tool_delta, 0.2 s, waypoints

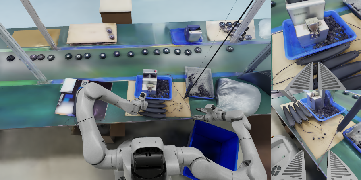R 449 1241 477, -50 77 39, 61 0 79, 69. L 51 1266 590, 23 84 50, 91 0 -42, 12. Camera 1341, -2 87 49, 100 2 0

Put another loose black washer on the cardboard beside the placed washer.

R499500500499500500501 L485486491499501500498
